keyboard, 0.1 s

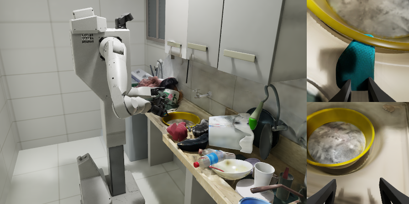R 88 697 1636, 70 54 47, 58 -4 -81, 58. L 89 846 2013, 39 90 -20, -49 2 -87, 21. Base. Head 0 57. Camera 799, 0 34 94, 100 0 0

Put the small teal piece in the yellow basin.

L> d1 r3 w1 x21
